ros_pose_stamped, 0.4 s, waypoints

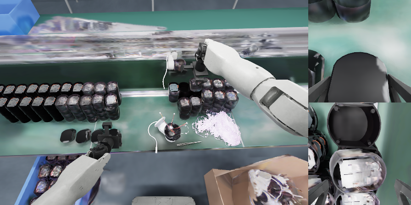R 758 -181 157, 1 0 -100, 100 5 1, 89. L 462 297 22, 67 2 -74, 3 -100 0, 75. Base. Head 0 58. Camera 160 60 834, 54 1 -84, 0 -100 -1
right_pose: {position: {x: 0.7585, y: -0.1810, z: 0.1575}, orientation: {x: 0.690, y: 0.723, z: 0.003, w: 0.007}}
right_gripper: {position: 0.0888}
left_pose: {position: {x: 0.4622, y: 0.2972, z: 0.0218}, orientation: {x: -0.932, y: -0.012, z: -0.362, w: 0.005}}
left_gripper: {position: 0.0746}
base: {forward: 0.0000, left: 0.0000, turn_left: 0.000}
head: {pan: 0.000, tilt: 1.011}

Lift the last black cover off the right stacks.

right_pose: {position: {x: 0.7545, y: -0.1805, z: 0.1233}, orientation: {x: 0.690, y: 0.723, z: 0.001, w: 0.006}}
right_gripper: {position: 0.0896}
left_pose: {position: {x: 0.4622, y: 0.2972, z: 0.0219}, orientation: {x: -0.932, y: -0.012, z: -0.361, w: 0.005}}
left_gripper: {position: 0.0761}
